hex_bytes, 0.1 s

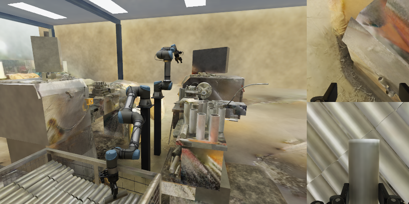R -280 913 1028, 3 99 -15, -47 15 87, 43. L 444 -23 2892, 43 88 20, 47 -3 -88, 87. Camera 1384, 0 22 98, 100 0 0

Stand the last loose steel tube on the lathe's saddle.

80B7F7804800800800F8D800800800800800800004
